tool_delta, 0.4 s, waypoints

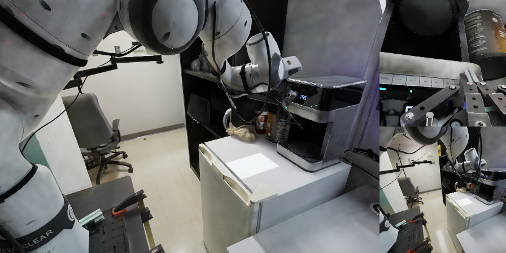R 388 261 756, 53 76 37, -57 -1 82, 0. Camera 528, -3 41 91, 100 7 0

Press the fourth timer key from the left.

R525473475502501500500
